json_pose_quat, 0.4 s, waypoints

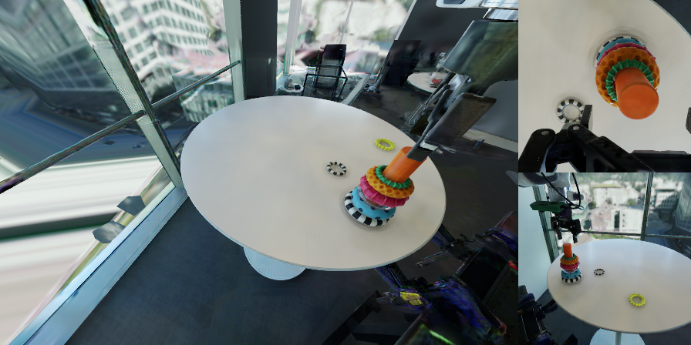R 418 113 205, 0 0 -100, -43 90 0, 87. Camera 346 470 378, 60 -34 -72, -48 -88 1
{"arm": {"position": [0.418, 0.113, 0.205], "rotation": [0.002, 0.220, -0.975, 0.000], "gripper": 0.087}}

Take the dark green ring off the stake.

{"arm": {"position": [0.410, 0.109, 0.134], "rotation": [0.000, 0.220, -0.976, 0.000], "gripper": 0.080}}
